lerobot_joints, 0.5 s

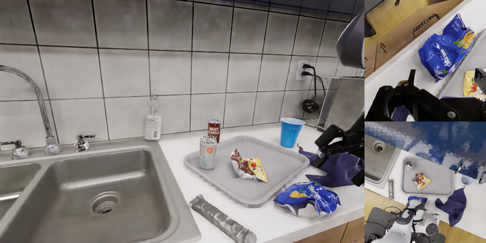R joints -36 -7 22 -168 64 156 -42, 321 -65 227, 20 28 -94, 53 77 35, 86. Camera 99 401 473, 90 -32 -31, -33 -94 2
{"j1.pos": -35.6, "j2.pos": -7.4, "j3.pos": 22.1, "j4.pos": -167.9, "j5.pos": 64.4, "j6.pos": 156.2, "j7.pos": -42.1, "grip.pos": 99}

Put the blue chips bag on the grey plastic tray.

{"j1.pos": -33.6, "j2.pos": 5.3, "j3.pos": 24.2, "j4.pos": -162.8, "j5.pos": 76.9, "j6.pos": 163.7, "j7.pos": -52.5, "grip.pos": 99}
